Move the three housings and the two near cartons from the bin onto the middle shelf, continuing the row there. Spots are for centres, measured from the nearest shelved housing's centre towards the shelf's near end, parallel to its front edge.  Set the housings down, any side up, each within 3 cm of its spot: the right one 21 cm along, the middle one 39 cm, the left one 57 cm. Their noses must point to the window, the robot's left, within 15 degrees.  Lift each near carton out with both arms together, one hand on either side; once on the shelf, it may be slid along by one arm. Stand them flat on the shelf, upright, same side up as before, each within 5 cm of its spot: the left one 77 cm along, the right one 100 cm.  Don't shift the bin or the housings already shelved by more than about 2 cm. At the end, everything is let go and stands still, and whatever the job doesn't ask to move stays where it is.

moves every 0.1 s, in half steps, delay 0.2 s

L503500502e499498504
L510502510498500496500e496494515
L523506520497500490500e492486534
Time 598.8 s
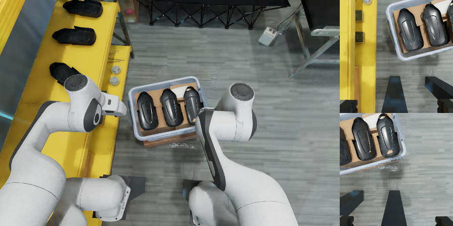C570 R554697308502600498600498496079e547611194 L429698314501600498600499497078e424610202

L535512534495500486500e488480553
L543516542494500485500e485476569
L551520548493498482500e487476583
L558526556492496481500e493478595
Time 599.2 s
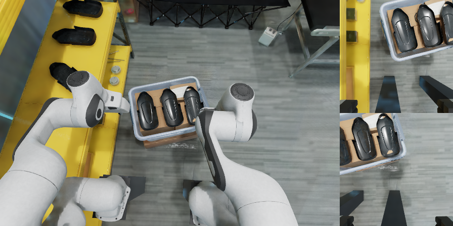C570 R554697308502600498600498496079e547611194 L435700320509599495600491497078e422608211

L562536561490494480500e501482608
L567546568489492482500e509488622
L571558571488492483500e520498630
L574570571488490486500e533508632
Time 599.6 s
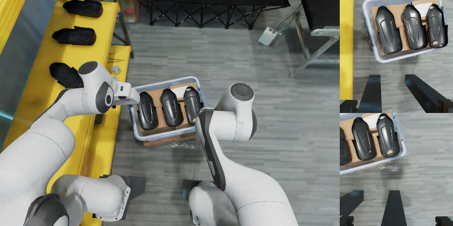C570 R554697308502600498600498496079e547611194 L448707332523597489597477503078e423605231

L574582571487488490500e547522633
L571596569488486493500e560534630
L569608565490486497500e573548623
L567618561493486502500e590562610
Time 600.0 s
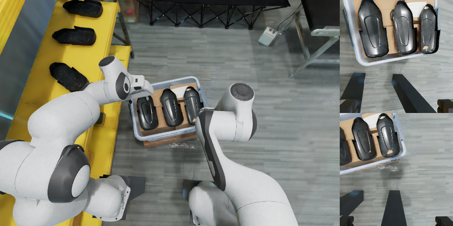C570 R554697308502600498600498496079e547611194 L463724345531593482595471514078e432609257

L560626553495488506500e597574598
L550632547498488509500e599586585
L544634541502490511500e602594567
L540634533504492515500e606602549
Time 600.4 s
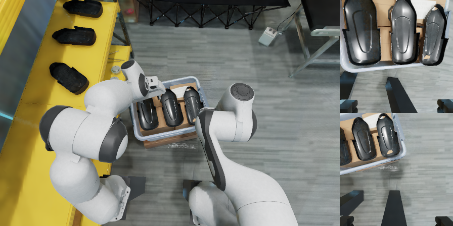C570 R554697308502600498600498496079e547611194 L475751355529594481594476524078e450623278

L534630528505492516500e602608534
L526624525510494517500e596610519
L521614518511498516500e585608507
L516604515512500517500e576604495
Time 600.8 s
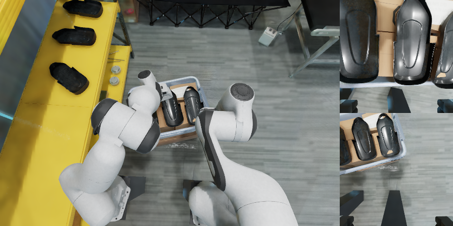C570 R554697308502600498600498496079e547611194 L483779360518597485595486529078e470644286

L513592512511502516500e565600487
L510582510512502514500e555592484
L508570509512502511500e544582481
L507556508510504510500e534568481
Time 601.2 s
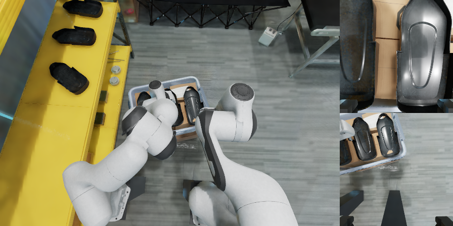C570 R554697308502600498600498496079e547611194 L486799362507600493596495527078e484664285

L505544506508504509500e526556482
L504530505506502505500e517540488
L500518503e509522492
L500506503e502508497
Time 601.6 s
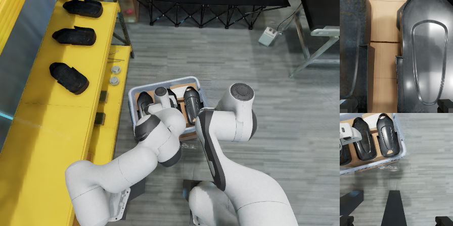C570 R554697308502600498600498496079e547611194 L487809362501600499597500525078e490676282

hold
hold
hold
hold
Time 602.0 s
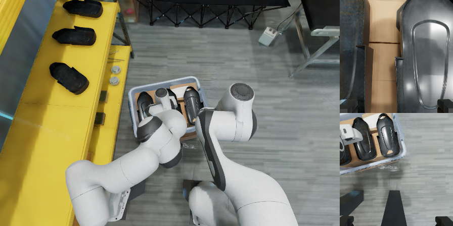C570 R554697308502600498600498496079e547611194 L487810363501600499597500525078e491679281

L501530498502500501460
L505556496502500501460
L504554498502500501468
L503540502501498498489
L502528507500498497508
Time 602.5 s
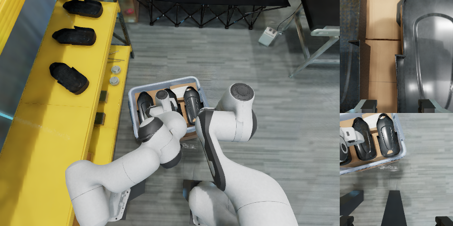C570 R554697308502600498600498496079e547611194 L487819361499600500597501524021e491684282

L500536503
L500528500
L503518502
L503514502
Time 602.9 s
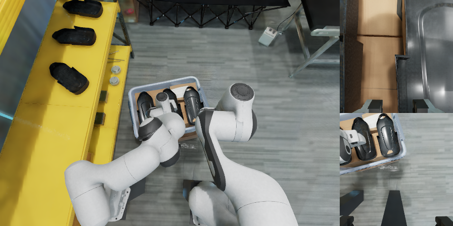C570 R554697308502600498600498496079e547611194 L487824362500600499597500525029e489690283

L500520500
L500520500
L503516502
L500516503
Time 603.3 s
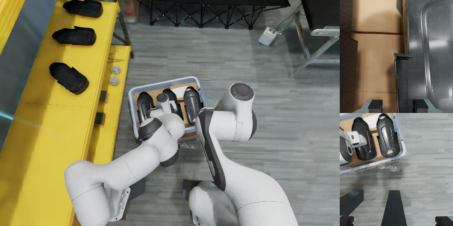C570 R554697308502600498600498496079e547611194 L487827362500600499597500525029e489693284

L499516502
L500512503
L503506502502500501471e492498511
L502502501502500501471e492494511
